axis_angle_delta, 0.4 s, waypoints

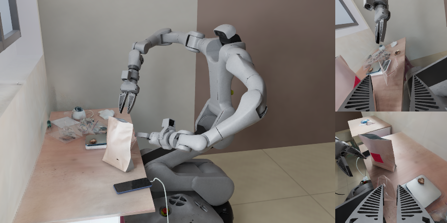R 243 -118 191, 38 57 -73, 79 -61 -7, 36. L 196 106 118, 22 -92 -32, -89 -5 -46, 103. Base. Camera 664 1619 834, -34 -88 -34, -93 36 0

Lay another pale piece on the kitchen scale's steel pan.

right position: -3.0 -12.6 -7.2; rotation: -0.67 0.62 -0.41 23.8; gripper: 3.5
left position: 0.0 0.0 0.0; gripper: 10.4
base: 0.0 0.0 0.0
